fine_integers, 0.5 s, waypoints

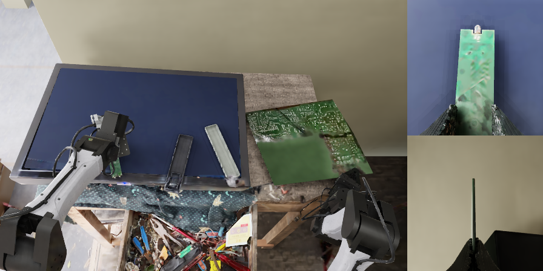R 417 -552 85, 75 -66 -3, -8 -5 -100, 3. L 484 239 129, 53 20 -82, 31 -95 -4, 30. Camera 17 6 969, 52 -6 -85, -2 -100 5
41672,-55235,8501,-8838,17354,-17537,319,48425,23918,12885,-28520,-4310,-8776,2976

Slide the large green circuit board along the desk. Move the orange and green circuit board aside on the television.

44040,-56930,7664,-10746,15050,-15579,0,51718,12294,18747,-29842,464,-10010,0
